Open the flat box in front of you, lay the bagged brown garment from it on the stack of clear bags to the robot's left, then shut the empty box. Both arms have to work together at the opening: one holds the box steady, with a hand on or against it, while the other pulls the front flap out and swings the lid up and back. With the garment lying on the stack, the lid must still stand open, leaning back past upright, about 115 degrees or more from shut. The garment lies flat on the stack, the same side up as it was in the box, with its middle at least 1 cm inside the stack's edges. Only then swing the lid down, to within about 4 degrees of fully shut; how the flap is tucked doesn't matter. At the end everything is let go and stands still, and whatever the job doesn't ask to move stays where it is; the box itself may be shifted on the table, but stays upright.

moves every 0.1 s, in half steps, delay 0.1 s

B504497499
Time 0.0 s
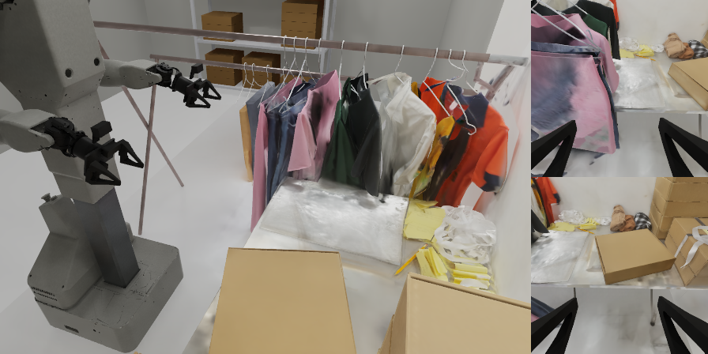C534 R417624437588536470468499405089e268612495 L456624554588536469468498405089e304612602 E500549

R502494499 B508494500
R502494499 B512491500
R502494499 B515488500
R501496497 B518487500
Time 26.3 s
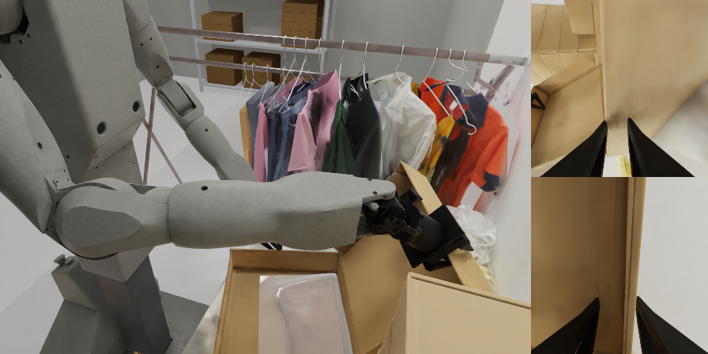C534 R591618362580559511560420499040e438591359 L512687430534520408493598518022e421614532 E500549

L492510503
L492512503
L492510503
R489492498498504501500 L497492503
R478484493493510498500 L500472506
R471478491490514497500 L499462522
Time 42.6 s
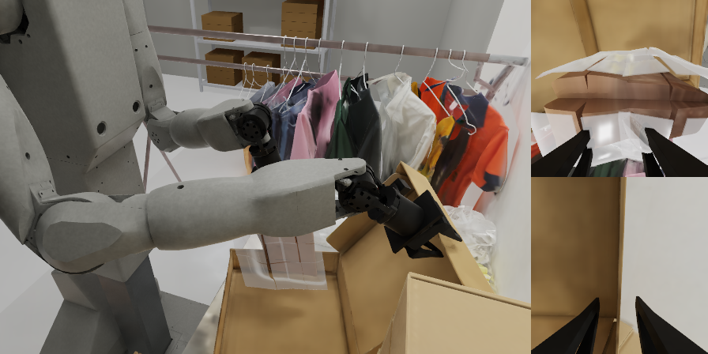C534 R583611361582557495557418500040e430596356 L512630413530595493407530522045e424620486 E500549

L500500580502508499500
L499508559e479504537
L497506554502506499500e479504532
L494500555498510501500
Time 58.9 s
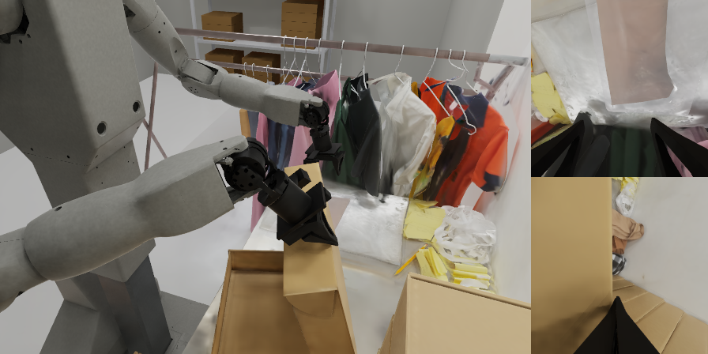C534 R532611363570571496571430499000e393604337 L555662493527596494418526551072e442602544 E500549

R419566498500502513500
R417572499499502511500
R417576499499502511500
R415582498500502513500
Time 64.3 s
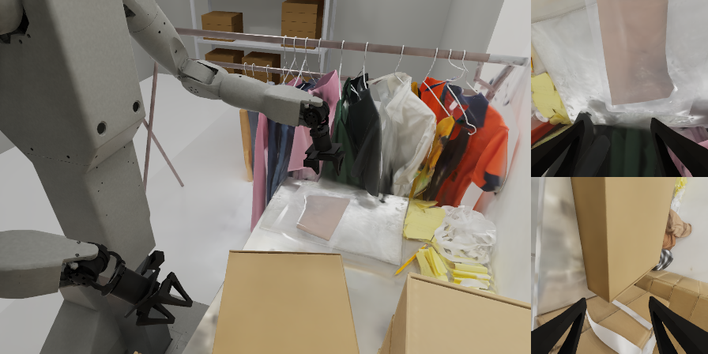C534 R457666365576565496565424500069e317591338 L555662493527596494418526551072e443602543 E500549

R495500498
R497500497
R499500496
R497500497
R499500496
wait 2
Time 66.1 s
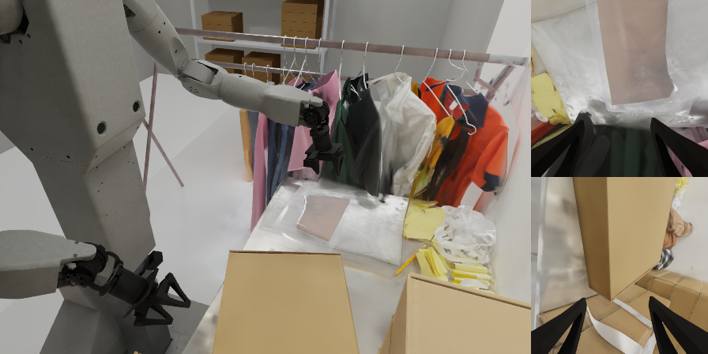C534 R456666365576565496565424499069e317590338 L555662493527596494418526551072e443602543 E500549

done
